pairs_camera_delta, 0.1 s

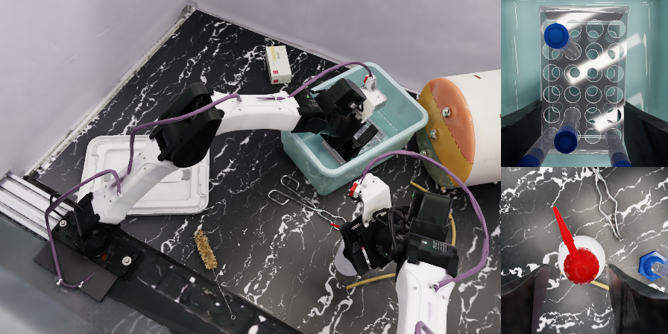R 208 142 909, -40 -12 91, 82 -49 29, 62. L 229 -63 1145, 59 7 80, 54 71 -46, 73. Camera 975, 0 -53 -85

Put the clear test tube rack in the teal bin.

R: position x=+1 y=+0 z=+7 rotation rx=-0.5 ry=+0.7 rz=+0.8 | L: position x=+2 y=-2 z=+6 rotation rx=+0.6 ry=+0.5 rz=-0.3 grip=-41
